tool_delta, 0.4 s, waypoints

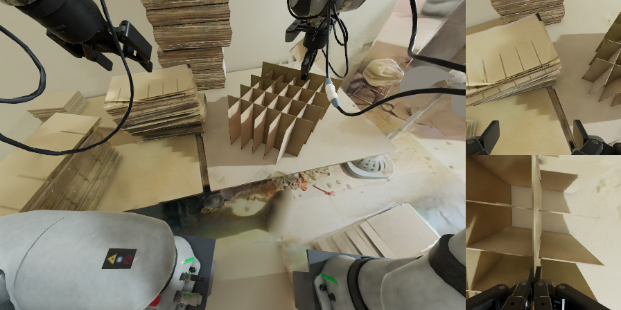R 267 391 638, 1 100 0, 50 0 86, 3. L -234 183 364, 3 88 48, 99 3 -12, 89. Camera 588, -4 83 56, 100 5 0

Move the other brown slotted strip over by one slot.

R505503518501500500498
